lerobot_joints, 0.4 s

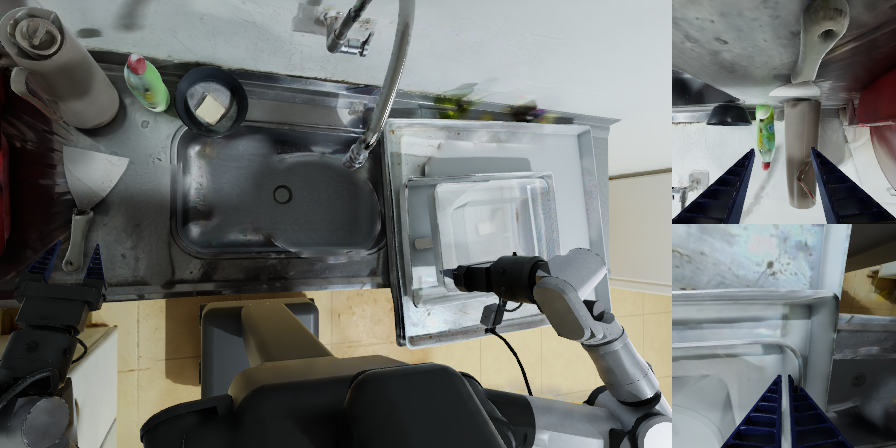R joints 74 -98 -85 -131 63 -78 -66, 209 -328 134, -11 17 -98, -9 98 18, 9. L joints 36 20 52 -136 87 60 -54, 274 413 106, 84 -12 -53, 14 99 -1, 58. Camera 304 191 897, 2 -31 -95, 0 -95 31
{"right_j1.pos": 74.1, "right_j2.pos": -98.2, "right_j3.pos": -85.2, "right_j4.pos": -130.8, "right_j5.pos": 63.5, "right_j6.pos": -78.3, "right_j7.pos": -66.4, "right_grip.pos": 8, "left_j1.pos": 36.1, "left_j2.pos": 20.2, "left_j3.pos": 51.9, "left_j4.pos": -136.5, "left_j5.pos": 86.9, "left_j6.pos": 60.2, "left_j7.pos": -54.4, "left_grip.pos": 56}

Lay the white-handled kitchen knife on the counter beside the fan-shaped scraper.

{"right_j1.pos": 73.4, "right_j2.pos": -97.4, "right_j3.pos": -85.9, "right_j4.pos": -129.0, "right_j5.pos": 61.4, "right_j6.pos": -79.8, "right_j7.pos": -68.0, "right_grip.pos": 0, "left_j1.pos": 37.8, "left_j2.pos": 22.8, "left_j3.pos": 53.1, "left_j4.pos": -137.6, "left_j5.pos": 88.4, "left_j6.pos": 59.0, "left_j7.pos": -56.7, "left_grip.pos": 56}
